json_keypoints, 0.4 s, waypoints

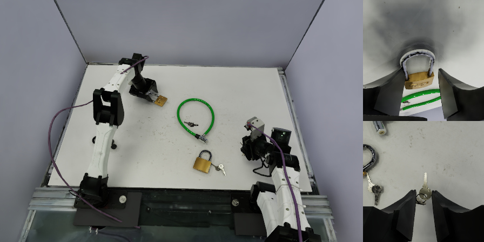R 209 -272 96, 65 40 -64, 53 -85 1, 24. L 528 159 18, 15 -18 -97, 89 -40 21, 55. Camera -188 -23 925, 53 2 -85, 3 -100 -1
{"right": {"points": [130.8, -320.2, 172.9, 197.2, -253.0, 95.7, 220.7, -290.3, 96.0]}, "left": {"points": [510.5, 180.2, 134.8, 561.7, 143.8, 26.0, 494.8, 173.6, 10.3]}}

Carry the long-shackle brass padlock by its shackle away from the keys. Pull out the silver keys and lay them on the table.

{"right": {"points": [125.6, -355.1, 153.7, 190.1, -288.3, 75.8, 209.7, -315.6, 75.8]}, "left": {"points": [505.8, 181.9, 160.4, 564.1, 144.6, 52.1, 482.0, 182.4, 34.1]}}
